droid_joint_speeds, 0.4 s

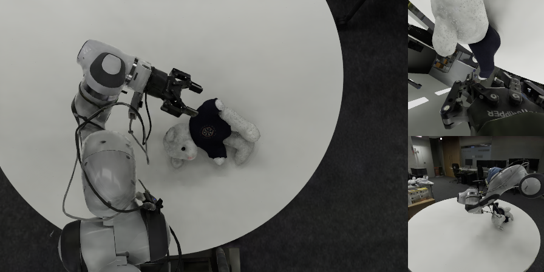R joints 1 67 11 -54 -65 75 104, 663 -158 148, -36 -86 -36, 88 -18 -43, 80. Camera 419 -162 1243, 13 0 -99, -4 -100 0

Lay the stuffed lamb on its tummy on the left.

[0.02, 0.07, -0.02, 0.11, 0.00, -0.03, -0.03, 0.08]
